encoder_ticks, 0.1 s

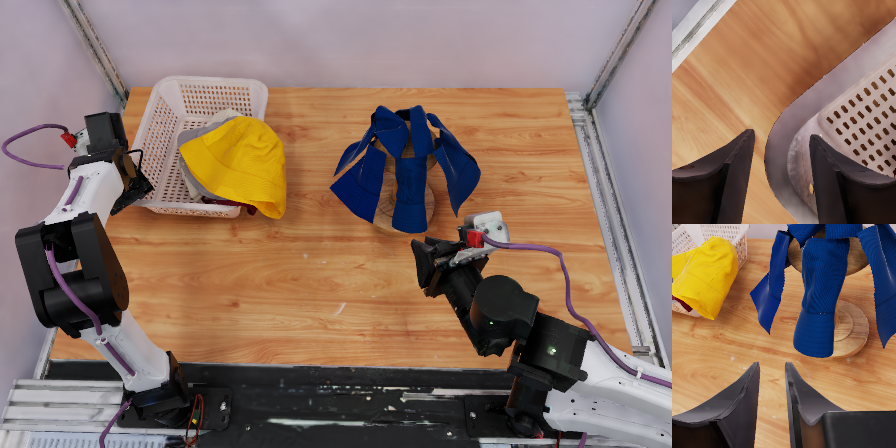R joints 66 38 33 -1 43 14, 208 -114 261, 92 38 -9, 36 -91 -17, 19. L joints 15 101 72 -29 -19 -24, 388 456 90, 40 44 -81, 71 -70 -3, 42. Camera -161 -6 962, 50 3 -87, 3 -100 -2
2796,2479,2426,2033,2540,2205,19,2221,3199,2871,1715,1833,1777,42

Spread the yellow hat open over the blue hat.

2796,2479,2426,2033,2540,2205,20,2215,3186,2872,1717,1854,1785,42
